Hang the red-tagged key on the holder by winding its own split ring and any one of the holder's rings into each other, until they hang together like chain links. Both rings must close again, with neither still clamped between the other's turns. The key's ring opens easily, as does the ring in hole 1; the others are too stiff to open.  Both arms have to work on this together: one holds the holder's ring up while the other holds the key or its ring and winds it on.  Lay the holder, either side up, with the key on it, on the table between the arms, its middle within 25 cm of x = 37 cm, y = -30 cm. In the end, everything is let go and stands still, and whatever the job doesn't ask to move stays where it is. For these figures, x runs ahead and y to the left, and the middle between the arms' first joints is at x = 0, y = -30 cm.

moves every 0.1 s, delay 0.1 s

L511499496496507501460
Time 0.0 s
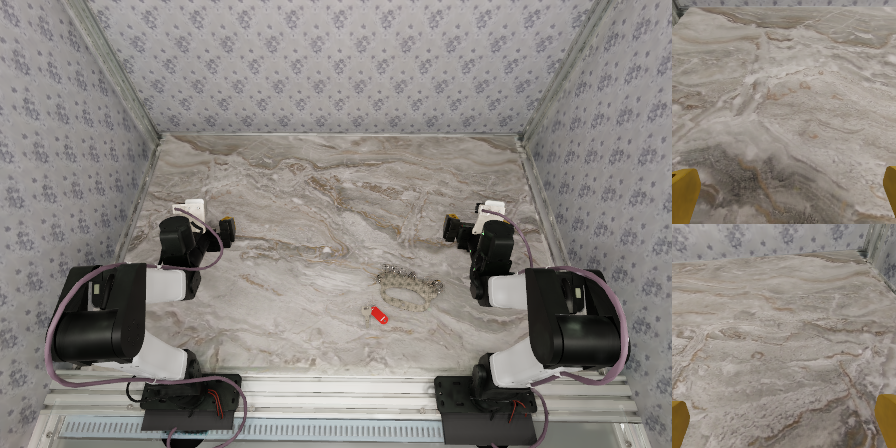C559 R583698375513539591599500486093 L417702376495546589600501506093

L523498491492513501460
L533496487489519502460
L540490488488523502460
L544490489487525502467
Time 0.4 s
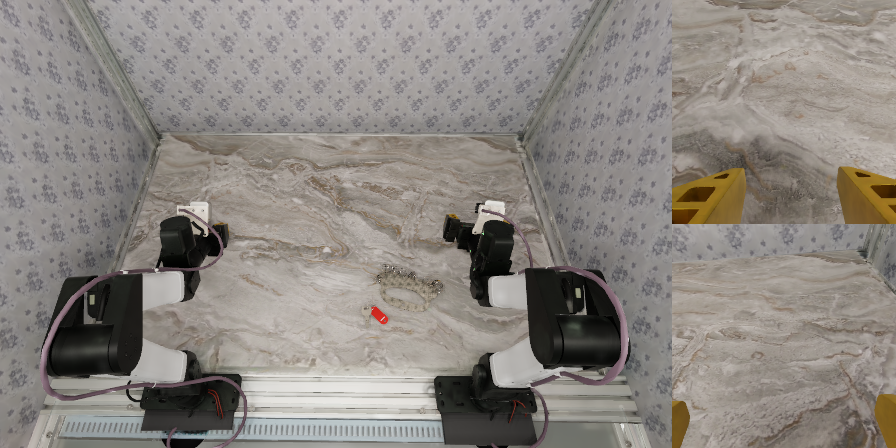C559 R583698375513539591599500486093 L421703373502553585600502497036

L544494486486526502486
L544498482484526502500
L543499479484526502500
L544496480484527501500
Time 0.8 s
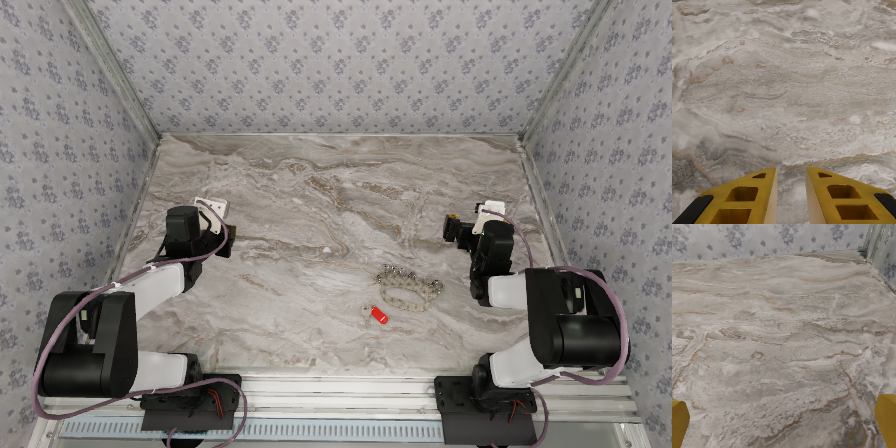C559 R583698375513539591599500486093 L433701370518564575597502475013

L543493479485527501500
L543492478485527501500
L543495476485526501500
L543498475483526501500
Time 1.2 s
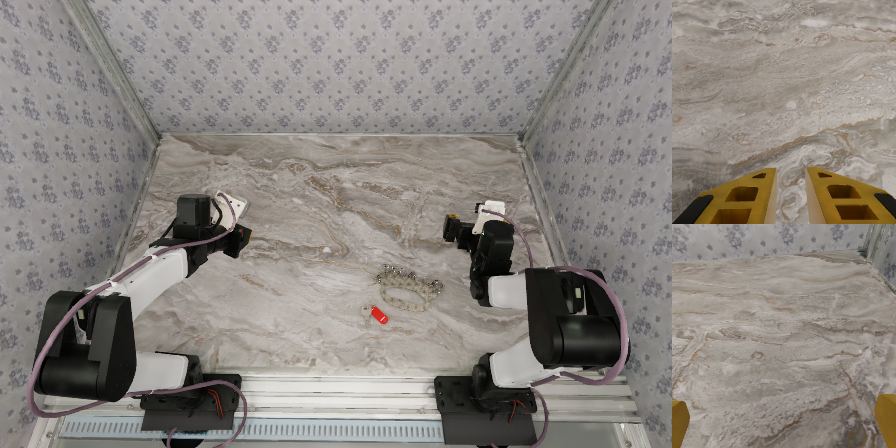C559 R583698375513539591599500486093 L444699366532573561588500453013

L542502474482526501500
L541502473481526501500
L540500472482526501500
L541499471482526501500
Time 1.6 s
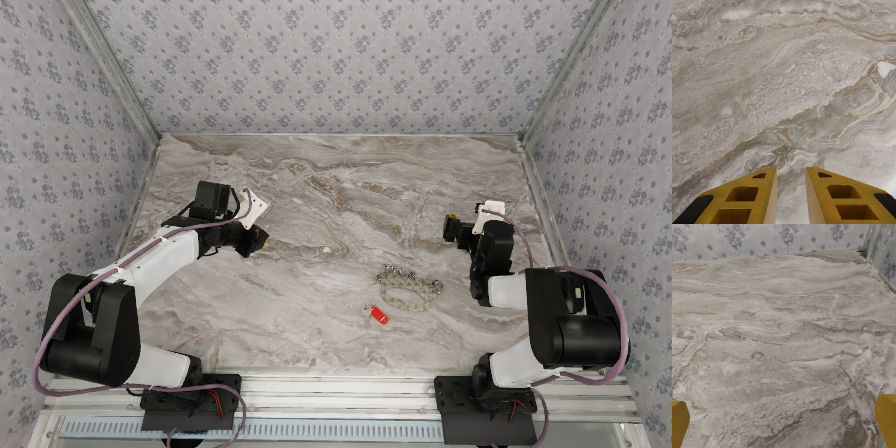C559 R583698375513539591599500486093 L456699362542581541576494435013

L541499470481525500500
L543503468481524500500
L544506466481523500500
L534506469484519500500
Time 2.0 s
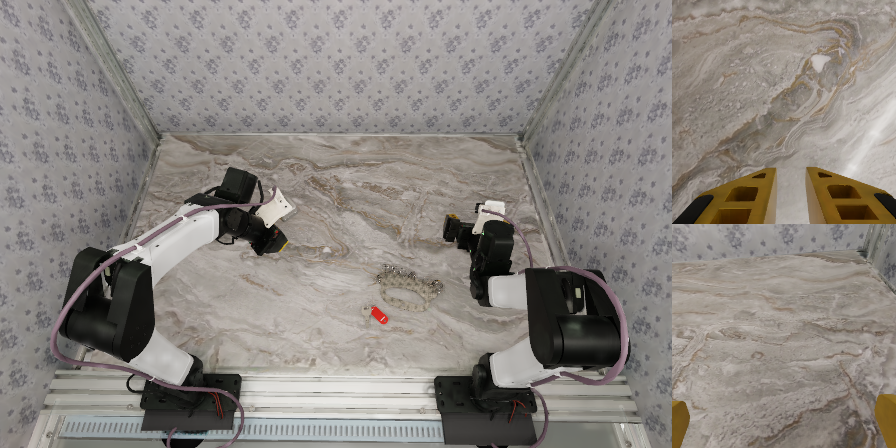C559 R583698375513539591599500486093 L469699358547586520559486421013

L534506470485518500500
L535505472485517500500
L535504474486516499500
L537505472485517499500
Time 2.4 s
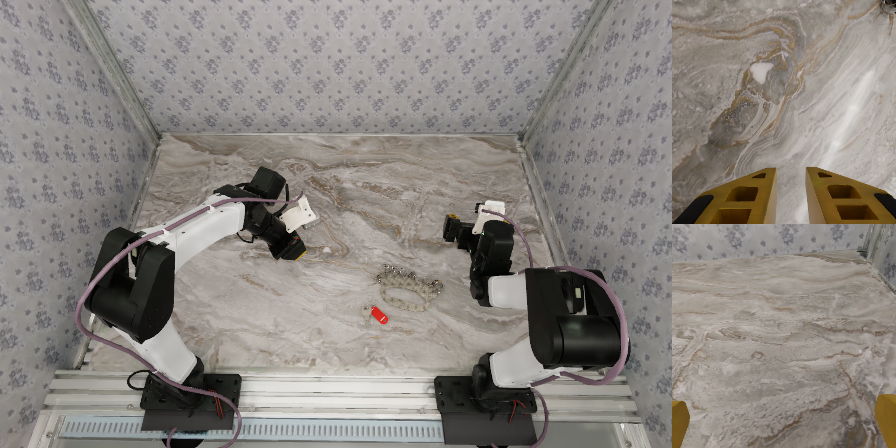C559 R583698375513539591599500486093 L480702353547588503546479414013

L536505470484517500500
L533504472485516500500
L534504470485517500500
L534505468483517501500
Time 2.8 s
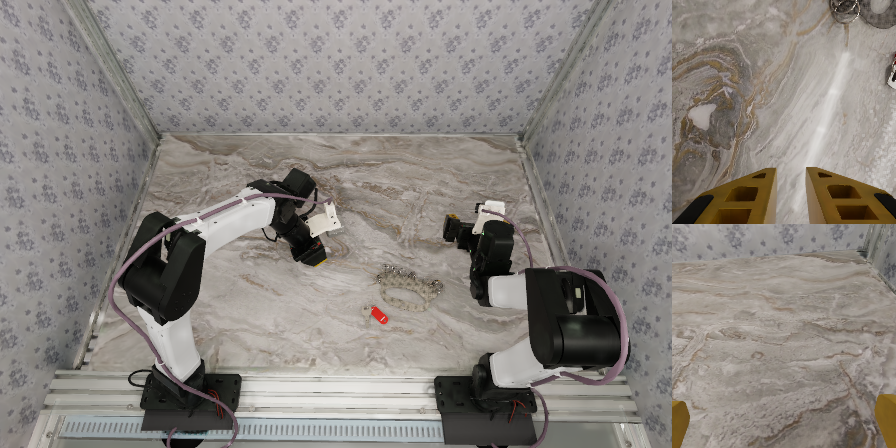C559 R583698375513539591599500486093 L491704348545589488532472410013

L531504470484516501500
L532505468483516501500
L528504467483516502500
L527503469483515502500
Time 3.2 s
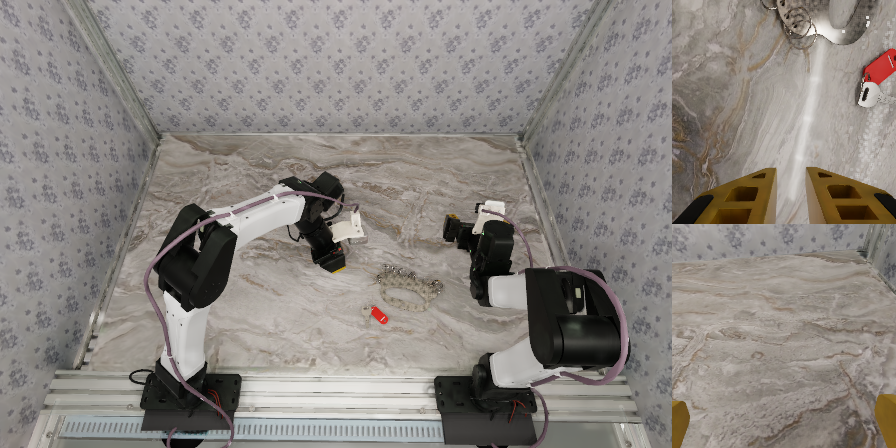C559 R583698375513539591599500486093 L502707344541588475519465408013

L517501471485511501500
L511500471485509502500
L508499473486508502500
L511499476487508502500
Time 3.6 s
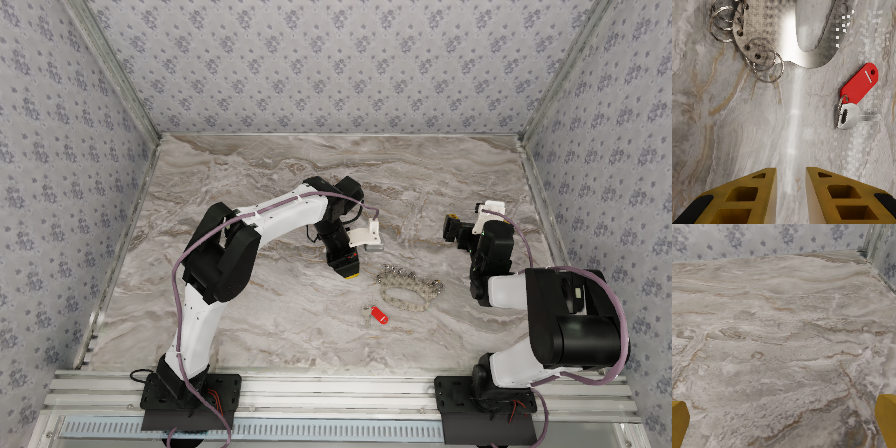C559 R583698375513539591599500486093 L510709341537586465510459409013

L510500475487508502500
L507500475487507502500
L505499477487506502500
L505499478487506502500
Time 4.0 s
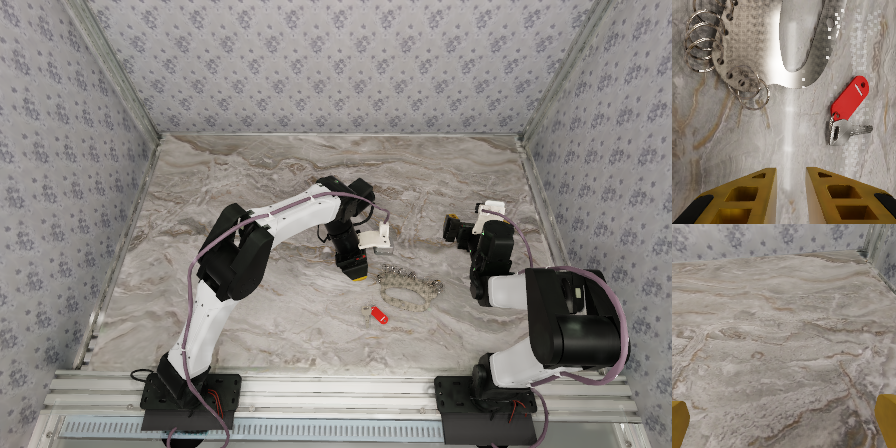C559 R583698375513539591599500486093 L514710339535585460505456410013

L505498478488506502500
L505499477488506502500
L501498477488505503500
L499497479489503503500
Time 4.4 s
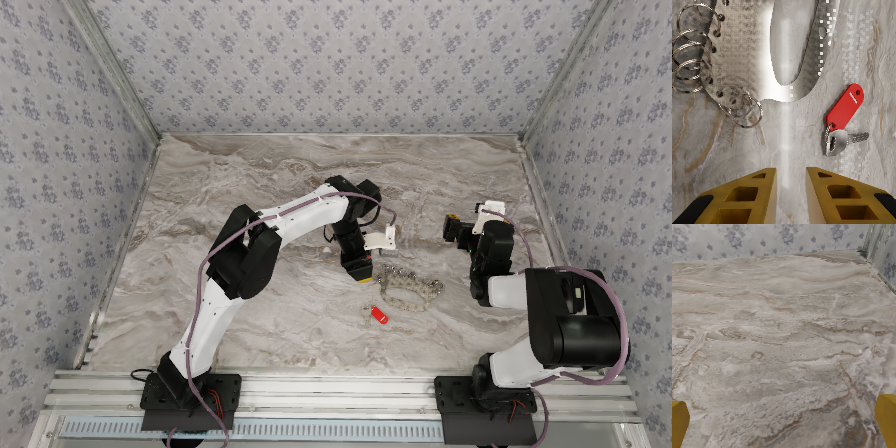C559 R583698375513539591599500486093 L517710338533584457501454411013

L497497481489502502500
L496497481490502502500
L497497482490502502500
L497497482490502502500
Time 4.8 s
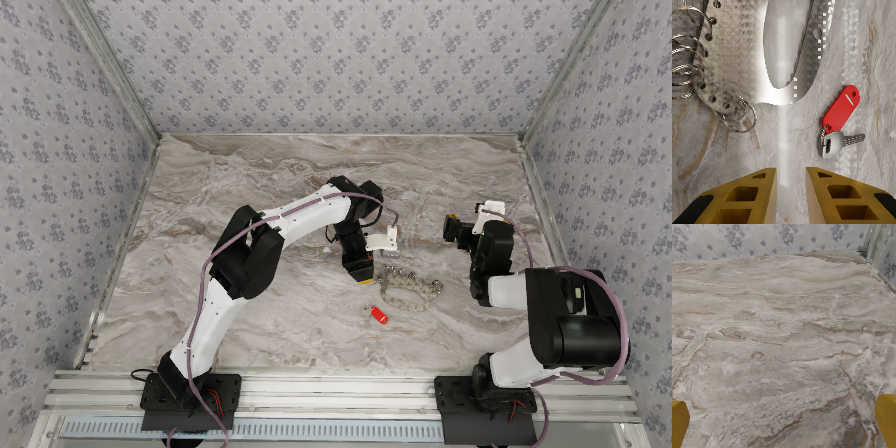C559 R583698375513539591599500486093 L517710337532584455501453412013

L497498484492502502500
L496498487493501502500
L496498491496501502500
L497499496
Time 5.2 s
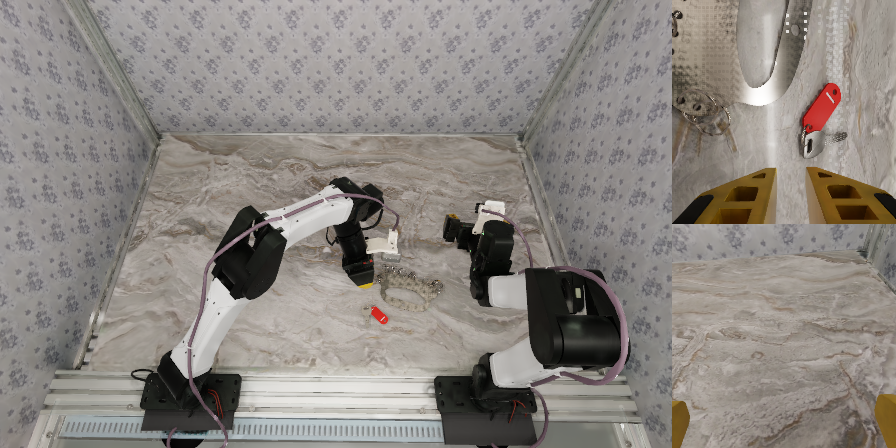C559 R583698375513539591599500486093 L517710334531581450500447415013

L498500499
hold
hold
hold
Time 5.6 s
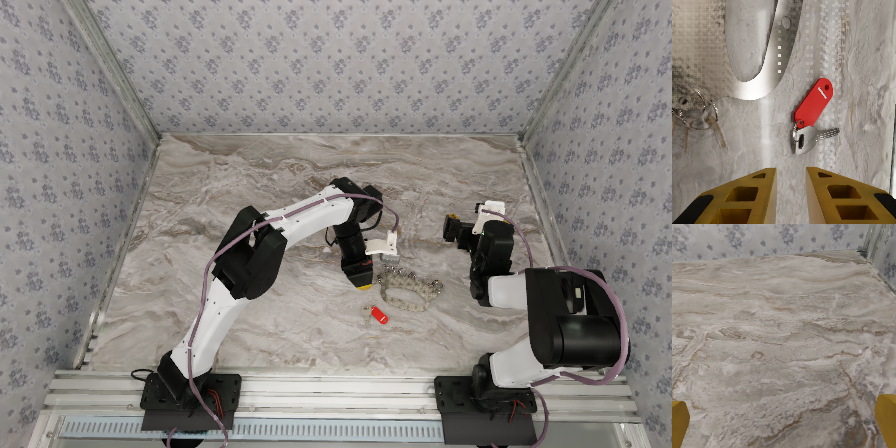C559 R583698375513539591599500486093 L516709333529580448500446416013

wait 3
L501506496500499500500
L502510493500498500500
L502513490
L503510492501497499500
L505505496502496498500
L506501499503496497500
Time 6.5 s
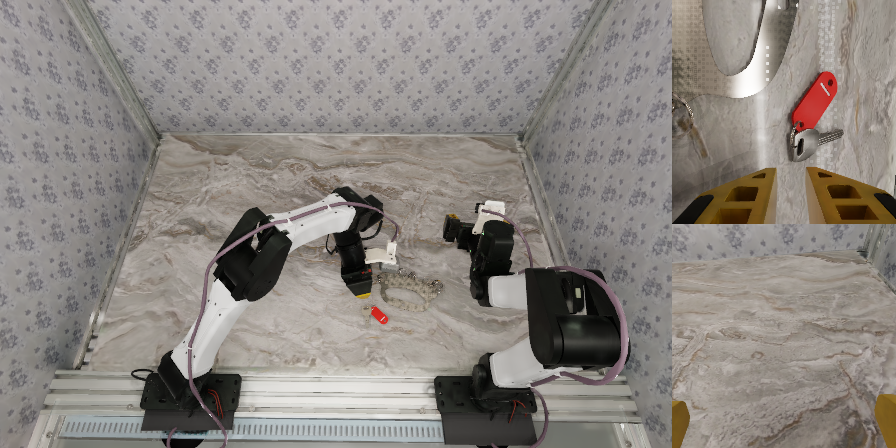C559 R583698375513539591599500486093 L515715329527580446501444417013

L506498499503496497500
L506497498503496496500
L507496497503496496500
L507494497503496496500
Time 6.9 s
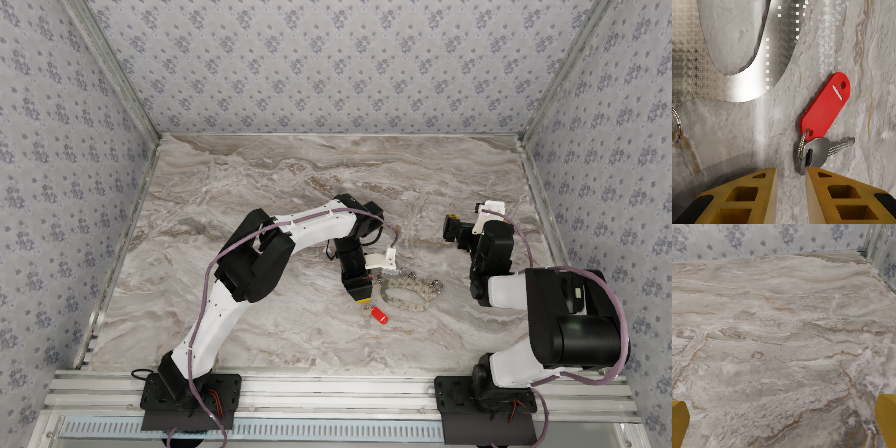C559 R583698375513539591599500486093 L515718327527580446502444418012

L506493499504497496500
L506493500504497497500
L505493501504498497500
L504493501503498497500
